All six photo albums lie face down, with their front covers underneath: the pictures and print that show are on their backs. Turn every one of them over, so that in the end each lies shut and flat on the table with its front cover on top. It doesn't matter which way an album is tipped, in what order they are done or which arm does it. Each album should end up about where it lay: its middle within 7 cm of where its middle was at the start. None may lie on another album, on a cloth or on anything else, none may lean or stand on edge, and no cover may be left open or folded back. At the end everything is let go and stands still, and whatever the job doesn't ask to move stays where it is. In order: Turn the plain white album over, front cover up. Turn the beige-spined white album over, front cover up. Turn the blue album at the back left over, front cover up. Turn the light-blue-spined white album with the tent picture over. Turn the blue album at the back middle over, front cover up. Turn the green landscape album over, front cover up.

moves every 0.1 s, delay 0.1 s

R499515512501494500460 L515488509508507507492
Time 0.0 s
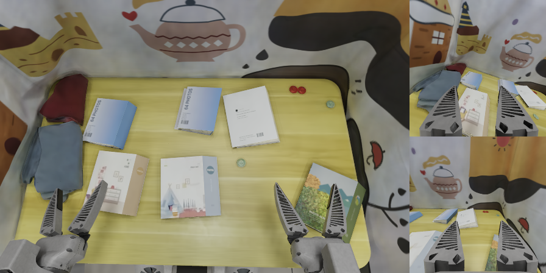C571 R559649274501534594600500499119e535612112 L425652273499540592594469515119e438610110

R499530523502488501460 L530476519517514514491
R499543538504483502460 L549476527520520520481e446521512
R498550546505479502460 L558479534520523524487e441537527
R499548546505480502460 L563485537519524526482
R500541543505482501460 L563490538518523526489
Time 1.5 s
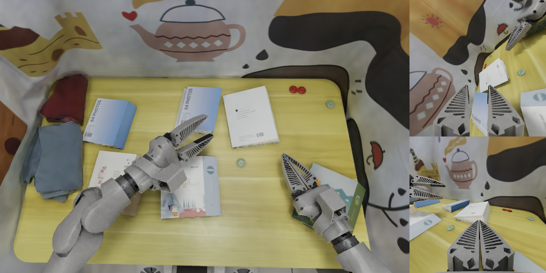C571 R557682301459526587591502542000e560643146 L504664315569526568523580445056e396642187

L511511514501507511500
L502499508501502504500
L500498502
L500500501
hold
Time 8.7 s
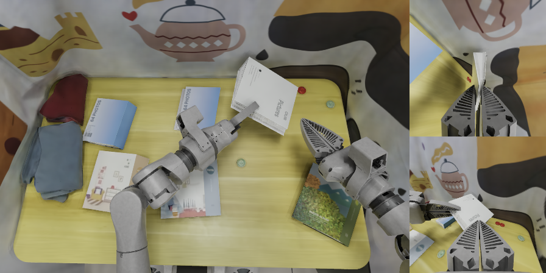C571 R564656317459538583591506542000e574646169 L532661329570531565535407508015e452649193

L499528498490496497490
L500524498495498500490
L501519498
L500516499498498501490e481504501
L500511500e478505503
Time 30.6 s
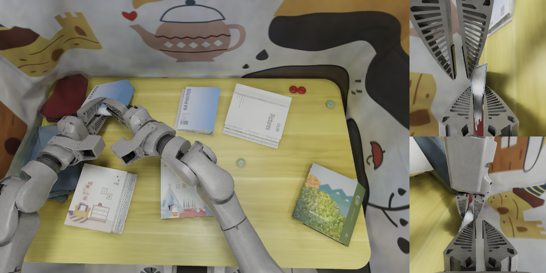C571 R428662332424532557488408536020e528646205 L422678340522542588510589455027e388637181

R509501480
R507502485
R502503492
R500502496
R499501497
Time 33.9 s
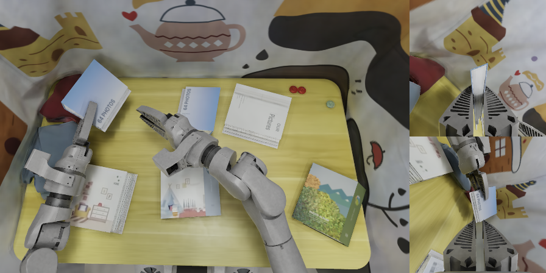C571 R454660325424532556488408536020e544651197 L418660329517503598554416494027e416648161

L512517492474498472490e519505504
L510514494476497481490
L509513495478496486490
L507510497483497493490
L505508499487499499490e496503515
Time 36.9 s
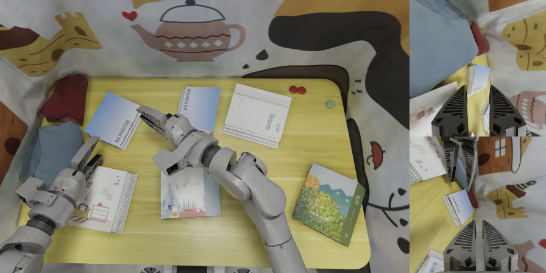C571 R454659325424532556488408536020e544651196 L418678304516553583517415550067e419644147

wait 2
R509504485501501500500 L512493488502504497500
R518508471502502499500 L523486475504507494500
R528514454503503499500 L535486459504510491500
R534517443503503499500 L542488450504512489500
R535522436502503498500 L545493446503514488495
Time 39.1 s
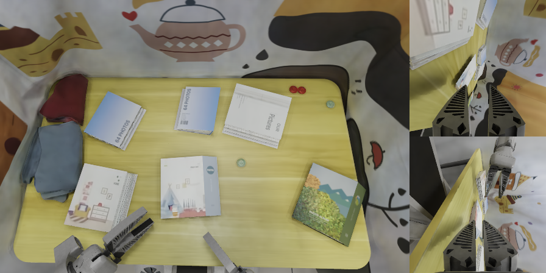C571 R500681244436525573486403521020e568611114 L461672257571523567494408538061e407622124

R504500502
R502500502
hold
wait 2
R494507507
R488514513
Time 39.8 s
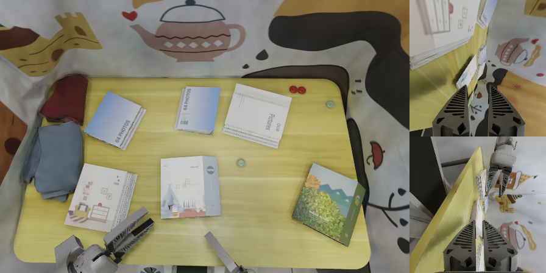C571 R500681245437525573486403521020e568612115 L461672257571523567494408538061e406622124

R486514517
R486510520 Le491496501
R491505518 Le489495501
R497503517 L500501498
R498501513
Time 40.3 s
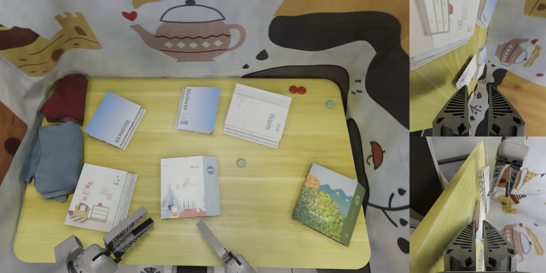C571 R495687252437525573485403521020e565620119 L461672257571523567494408538061e405621124

R497500510
R496496507 L502503499
R496493505 L503504500
R496490505 L504507501e495501504
R497488506 L505509502e496503505
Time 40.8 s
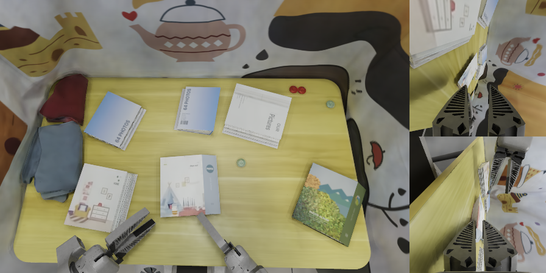C571 R495686257437526574485403521020e565623122 L463673256571523566494408538061e405621124

R497486507 L506514502
R497485507 L508515503
R497484508 L510517504
R497483508 L511519504
R496482508 L519510520
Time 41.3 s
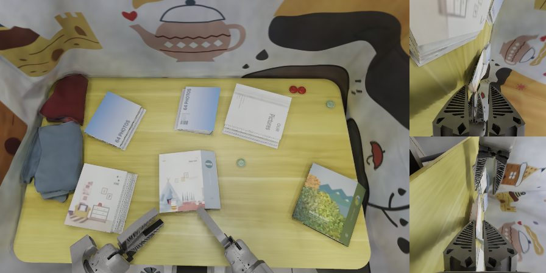C571 R495680261437526574485403521020e566624122 L467681256571524566495408539061e407625127

R496482509 L527500536
R497483509 L525493540
R497484509 L520491537
R496487508 L514492530501499499494
R496488508 L510492525501500499494
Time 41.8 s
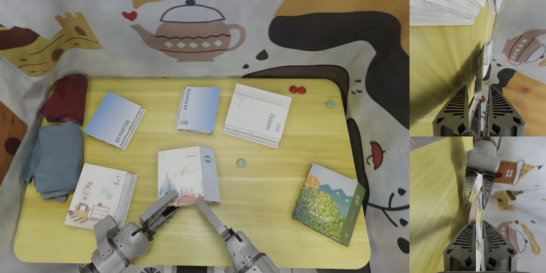C571 R495673266437526574485403521020e567625124 L479682270571524566495408539059e411634135

R497490507 L505494517501500500479
R497491506 L502495512501499500482
R497494505 L500497506500499499460
R497496504 L500498503500500499466
R499497499 L499498502500500500479
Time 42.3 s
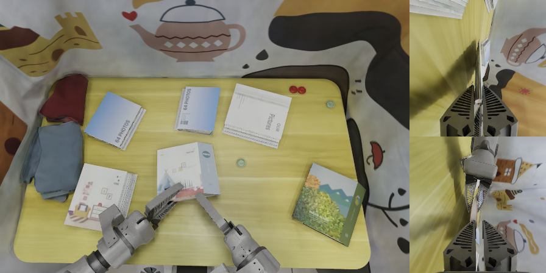C571 R494670269437525574485403521020e567626126 L482681276571523566494408538021e412637139

R501496495 L500499501500500500481
R504497486 L500498502501500500482
R507499478 L499497502501499499482
R504501482 L500498501
R499502490
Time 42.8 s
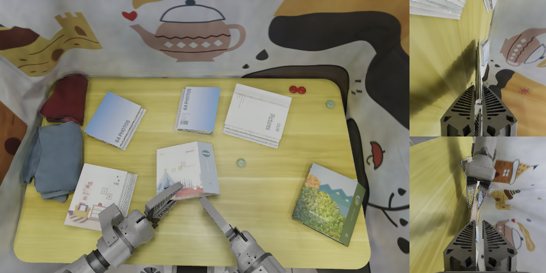C571 R497669265437525574486403520020e569623123 L481680276571523567494408538018e412637139

R497500496
R497499498
R497499498
R498500498
hold
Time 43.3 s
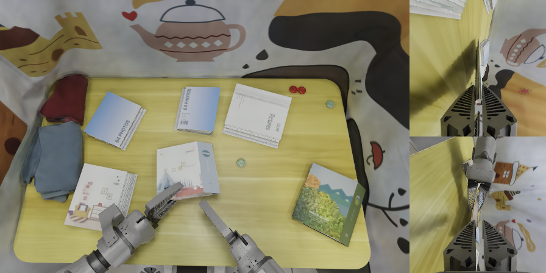C571 R497669264437525574486403521020e569622122 L481680276571522567494408538018e412637139

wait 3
R509499498 L499496500
R518498497 L498492500
R534497501 L497487500503500500490
R546497505 L496485500506500500490
R546498507 L497482499513502506490
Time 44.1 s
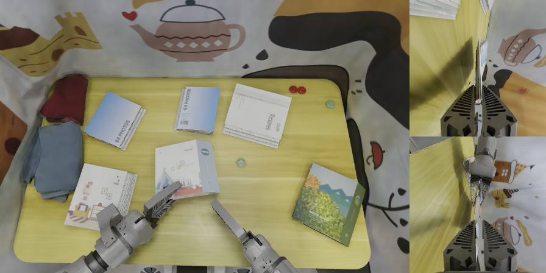C571 R508667265437524574486403520020e574620122 L481677277571520568493407535018e412637138

R540499508 L497481497519503511490
R522500505 L496481497526503518490
R506501501 L496483497531503524490
L494484499537503531490
L494486498540502536490
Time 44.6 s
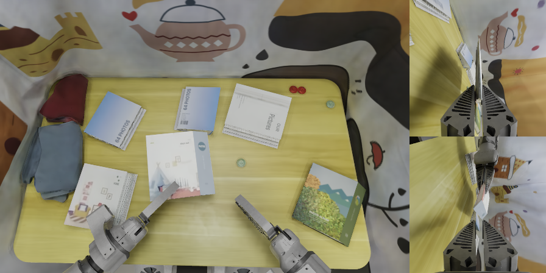C571 R520666267437525573485403520020e581618126 L479669276569512571524403493018e411634135

L492488498542501540490
L491489498543501541490
L491493498541501542490
L491497498539500543490
L491498499538500543490e504502499
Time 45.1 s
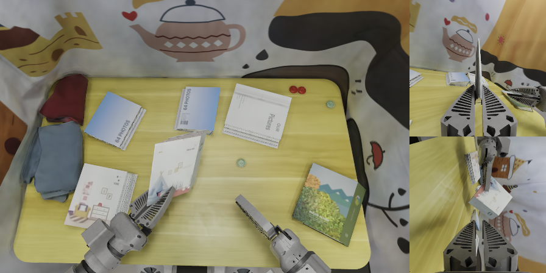C571 R520666267437525573486403521020e581618126 L476665274564507576574470440018e407630132

L490499500538499544490e507503500
L488500502537499544490
L490500501536500545490
L491501502531501542490
L494498502520501526490
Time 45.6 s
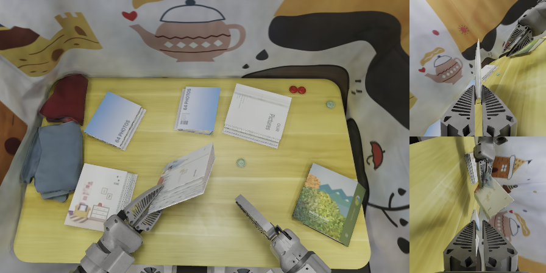C571 R520666267437525573486403521020e581618126 L473669272560509579556567450018e410631132

L494497503519501524490
L495498503515501520490
L495499503514502521490
L493505502516502528490
L493508502513502526490
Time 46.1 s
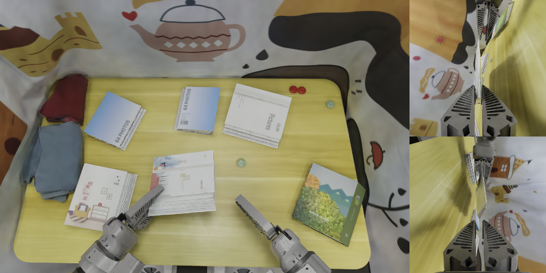C571 R520666267437525573486403521020e581618126 L472674271559514580516595472018e413631130

L493508502508502520490
L491508503504500513490
L493507502501499507490
L495506502499499503490
L496505502498499502490
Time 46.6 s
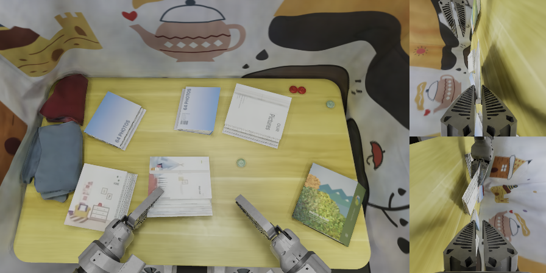C571 R520666267437525573486403521020e581618126 L469681271556523580489597480018e413629128

L496502503
L496501503
L496503504501498500531
L497504504501498500531
L498506504500499500524
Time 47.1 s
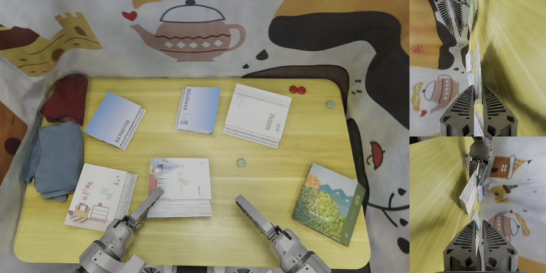C571 R520666267437525573486403521020e581618126 L469683271555525580488597478033e413629128

L499505505e495502505
L499504505
L498502504
L490499494
L483497484
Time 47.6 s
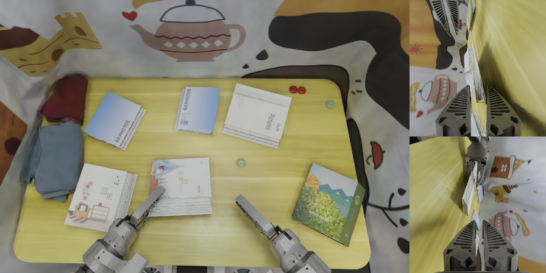C571 R520666267437525573486403521020e581618126 L469686271555525580488597478046e412629128

L477498472
L477496465
L475497461
L475497461
L485499475
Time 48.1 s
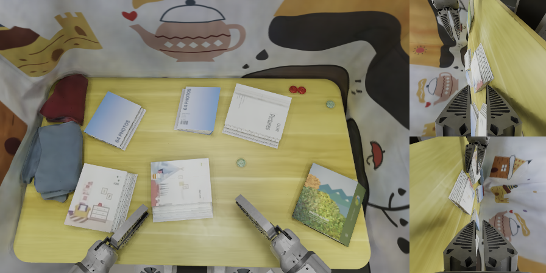C571 R520666267437525573486403521020e581618126 L457684257554524580488597479046e409619121

L495502490
hold
hold
hold
hold
hold
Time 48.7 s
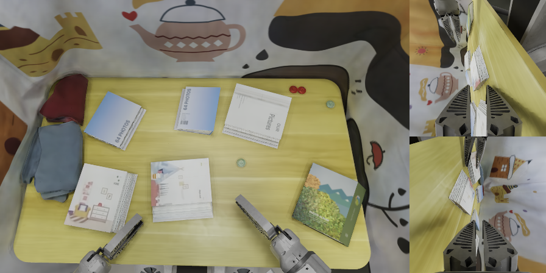C571 R520666267437525573486403521020e581618126 L455685253555525580488597478046e407615118

hold
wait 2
R495503513500501500500 L502487508499497488500
R489507527500502500500 L504475516497495475500
R485508544502503500500 L505472526491494465500
R483509555503504500500 L508474529488495462500
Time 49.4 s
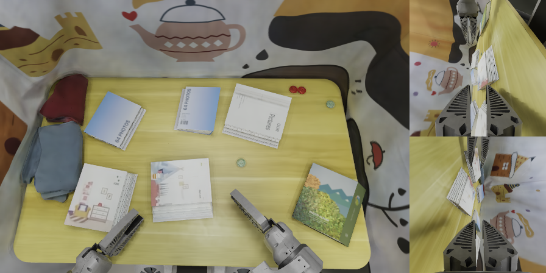C571 R516669273437525574487403522020e580623130 L455678257555515582513596474046e407618121

R492504539502503500500 L507483520491498475500
R492502540502503500500 L506487521489499475500
R485509548502504500500 L507482528484498466500
R484508554503504500500 L507486533480499462500
R487504551503504500500 L508488533479500462500
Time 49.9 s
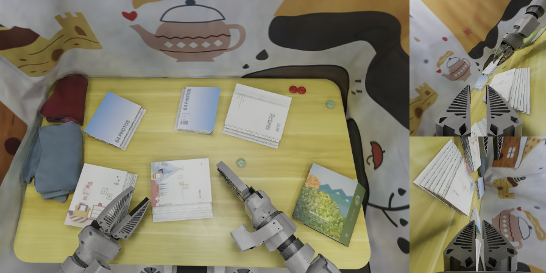C571 R508675293440524577488403521020e575637145 L458665270555501584564563457046e401626131

R490503540502503500500 L508491532477501463500
R493501531501503500500 L510491532477502464500
R498500518 L512492532476503464500
R500499508 L512493532476503464500
R501500503 L513494531475503465505
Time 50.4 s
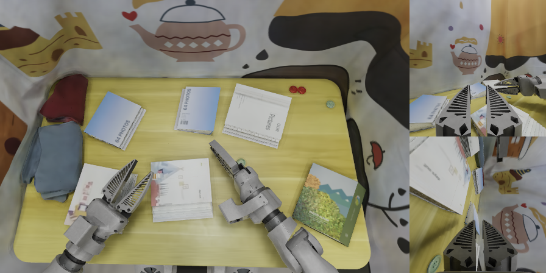C571 R504676307443522579489403520020e569645156 L460660287554498584583489446046e396631142

L514495531474503465505
L515497531473503466500
L512499532472502466500
L513501532471501467500
L514502532471501468500
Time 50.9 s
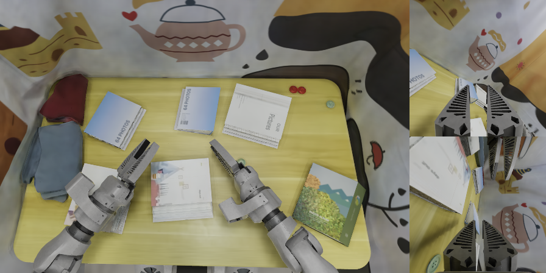C571 R504676307443522579489403520020e569645156 L463660304556505583553421468050e398637152

L514505531470499469500
L513507532468498469500
L513509529470497472500
L511509527473496477500
L509510521478495484500
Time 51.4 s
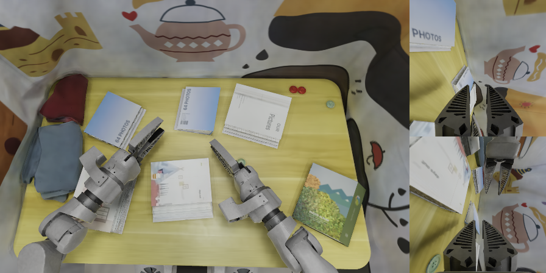C571 R504676308444522579489403520020e569645156 L467668319558521579504403522050e408647166

L506510517482495489500
L505503509491498494500
L503497505498499498500
L503497501
L504497500
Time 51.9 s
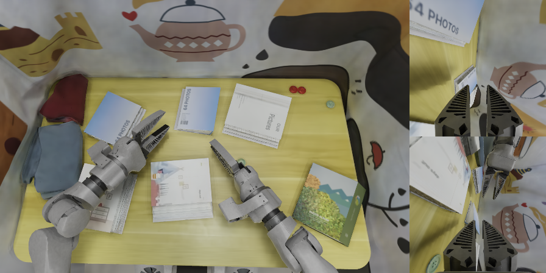C571 R504676308444522579489403520020e569645156 L468672324557530577491410542050e414650172

L504497500
L503498499
L502498500
L502499500
hold
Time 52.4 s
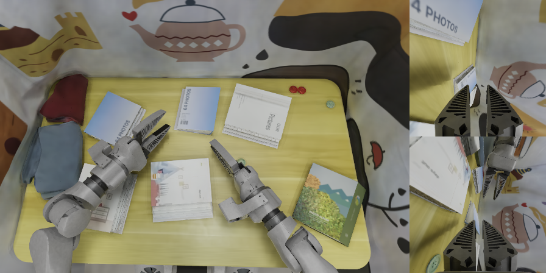C571 R504676308444522579489403520020e569645157 L469672324557530577491410542050e414650172

hold
hold
R495508506
R489515513
R489514519
R490509521
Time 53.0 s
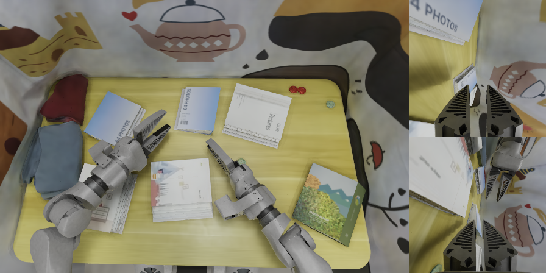C571 R501680310443523579489403520020e567647160 L469672324557530577491410542050e414650172

R496504519
R501501517
R502500514
R500500511
R499496507 L500502500
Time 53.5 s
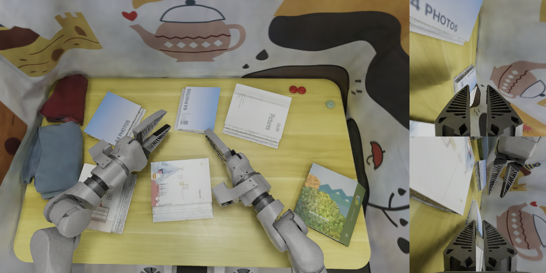C571 R500683319444522580489403519020e565649167 L469672324557530577491410542050e414650172

R499493505 L501504500
R499490505 L503509499
R500488507 L504512499
R502486509 L506517498
R502484509 L507519498
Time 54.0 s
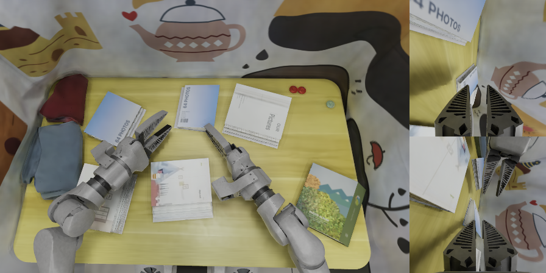C571 R500680322444523580489403520020e565650170 L470675325556529577490409541050e415650173

R502483510 L509522498
R501482511 L510524498
R502482512 L518515517
R502482513 L524505536
R502483513 L522495543
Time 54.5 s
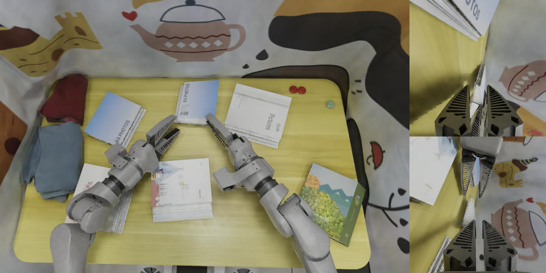C571 R501673327444523580489403520020e565650175 L476684328557530576491410542050e417651177

R502483513 L518493540
R502485512 L513493531500500499496
R502486511500499501500 L510493526
R502490509498499501500 L506495518500500500482
R502493509497500501500 L504496512500500500485
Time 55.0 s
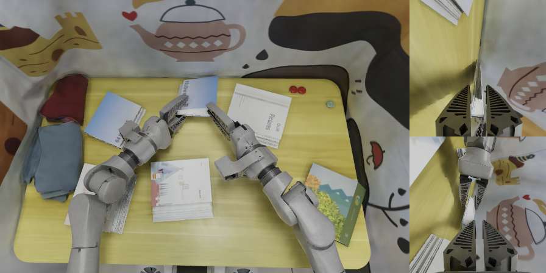C571 R501667333443523579490403521020e566650180 L484682343557529577490410542041e421651192

R502494507 L501499506500500500463
R502495506 L501501502500500500471
R503497501 L500501501500500500481
R504497496 L500500500500500500482
R507497487 L500500500500500500482
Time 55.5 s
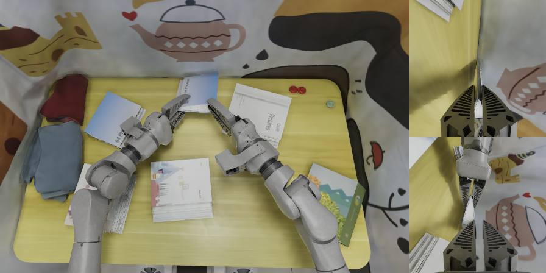C571 R502665335443524579490403523020e566650183 L484681346557529577490410542019e421651195

R509499479 L500500500500500500482
R506501484
R502502493
hold
hold
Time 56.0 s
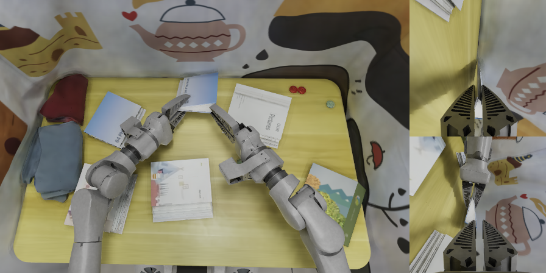C571 R504665330443524579490403523020e568649178 L484681346557529577490410542019e421651195

hold
hold
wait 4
R507500499 L500495500501500499490
R514499498 L501491499502499498490
R528500502 L501483498507498497490
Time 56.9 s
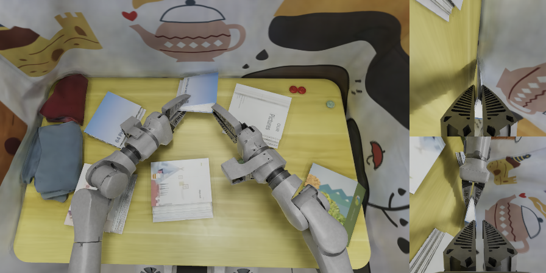C571 R506664330443524579491403523020e569649178 L484681346557528577490409541019e421651195

R538500506 L501480498511498498490
R549499512 L503480496517498504490
R553497516 L505478494522499509490
R551496518 L503481493527497518490
R545496517 L501483494530495525490
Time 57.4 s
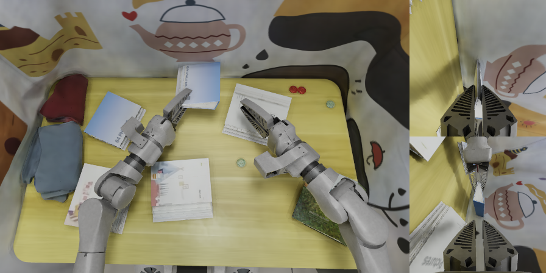C571 R528663334443524579491403523020e579645182 L486669345553509584497401512019e422651190

R528497511 L502484493532492533490
R514498506 L499485494533488540490
R504498503 L500488493531486544490
R502498502 L500489493528484545490
R500498501 L501491493525483547490
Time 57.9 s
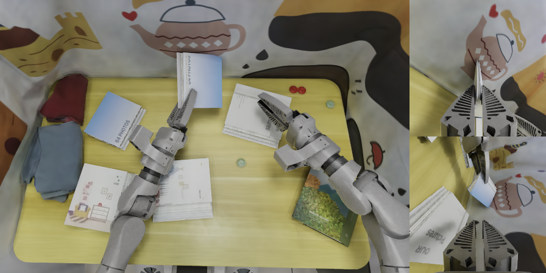C571 R538662338443524579490403523020e584642187 L489661341539490591562430466019e423652187

L500494495521483546490
L499494497513489528490
L500495497510489528490
L500497498506491523490
L501498496508489531490
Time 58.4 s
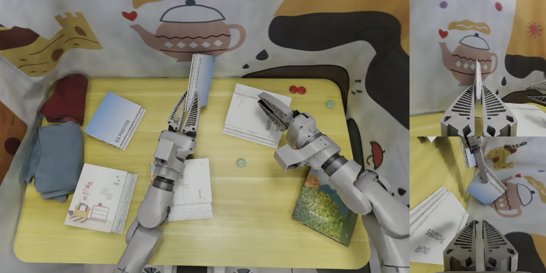C571 R538662338443524579490403523020e584642187 L491658338526485595596493473018e426652188

L501503495508485546490
L502504493507483554490
L498506494503483555490
L497508494499484554490
L495510495493487551490e509500510
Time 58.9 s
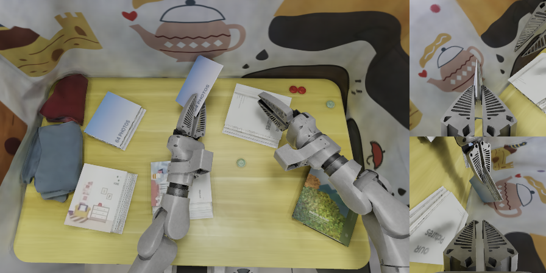C571 R538662338443524579490403523020e584642187 L496660335514491599569572497018e429652186

L495512496490489548490e508498523
L490510499488492541490
L492511500485494533490
L494511500485496522490
L496510500485497515490
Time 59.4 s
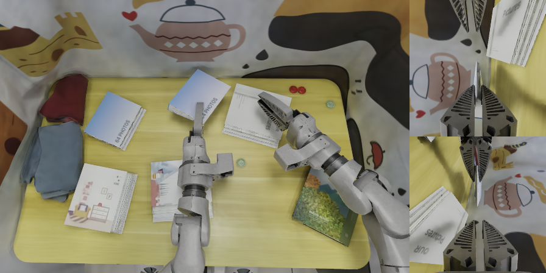C571 R538662338443524579490403523020e584642187 L497669332500518598504598482018e434651196

L499509499487497508490
L501507500490497503490
L503506500493497501490
L502505500495497500490
L500504500497498500505
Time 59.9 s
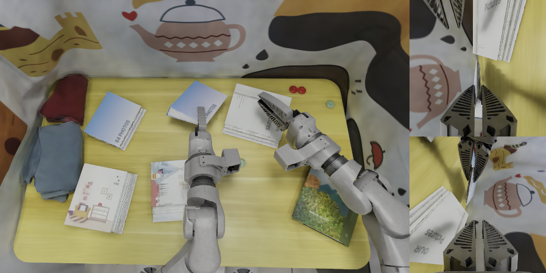C571 R538662338443524579490403523020e584642187 L498675331493537593494592462018e439649203

L498503501499498500500
L497508503500498500540
L497512504500498500540
L497516505500499500527
L497518506500499499506
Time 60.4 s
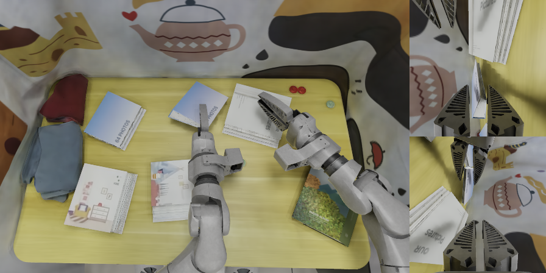C571 R538662338443524579490403523020e584642187 L498679332492539592495592460055e442649204

L497514503
L497509501
L498503488
L499500476
L501498465
